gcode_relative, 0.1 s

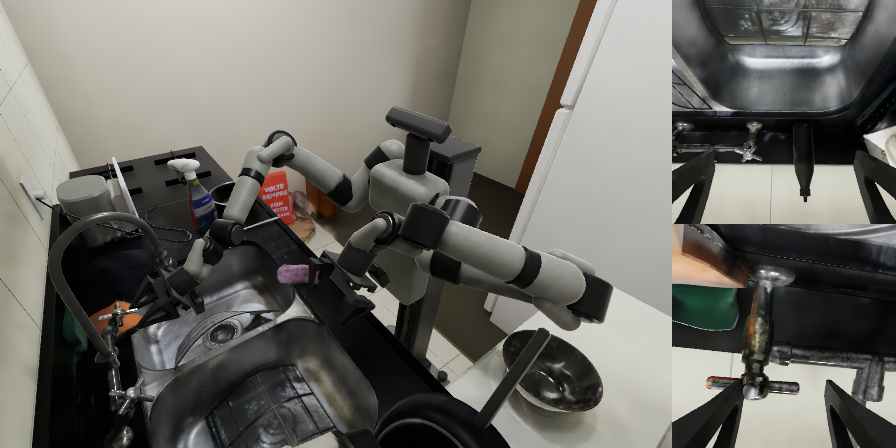R 708 -99 287, 93 5 -37, -10 99 -11, 52. L 407 174 378, 60 -1 -80, -1 100 -2, 89. Base. Camera 616 524 843, -46 -69 -56, -83 55 0

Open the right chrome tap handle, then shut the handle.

T1 G91 G1 X-0.5 Y6.4 Z0.1 A0.0 B0.0 C0.2 S52.4
